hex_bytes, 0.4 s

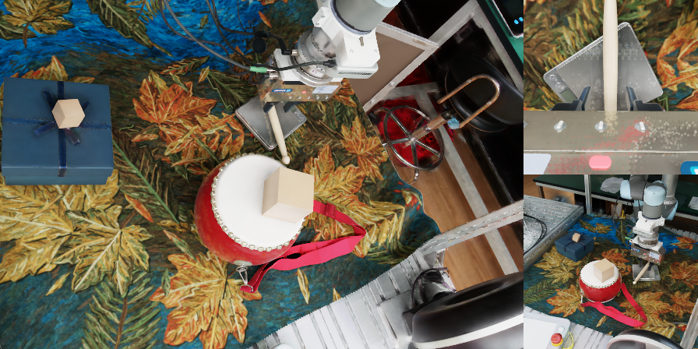R 339 716 525, 0 100 0, -96 0 -27, 39. Camera 761, 36 83 43, 92 -40 0

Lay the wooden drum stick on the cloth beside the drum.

8068067D8800800800A29
